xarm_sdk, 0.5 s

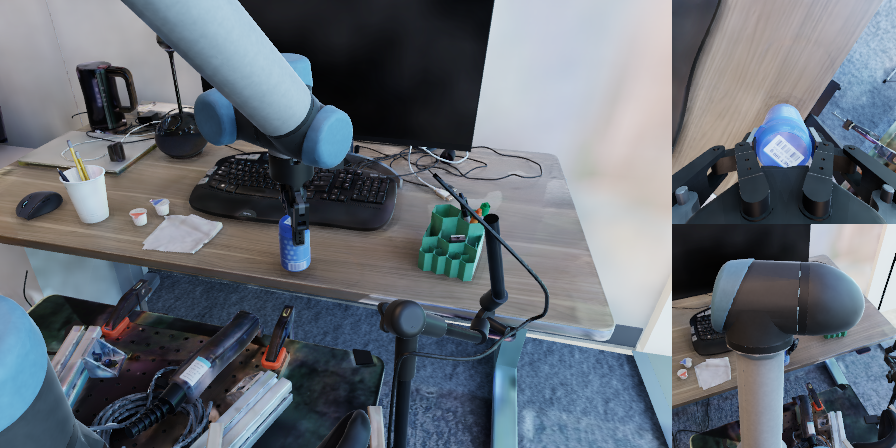R 523 -77 92, 0 0 -100, -83 -55 0, 51. Camera -167 -359 561, 82 24 -53, 28 -96 0
arm.set_servo_cartesian([523.5, -77.2, 91.7, 179.9, -0.1, -56.5])
arm.set_gripper_position(505)

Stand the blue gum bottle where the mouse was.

arm.set_servo_cartesian([523.9, -77.2, 83.8, 179.8, -0.1, -56.5])
arm.set_gripper_position(846)
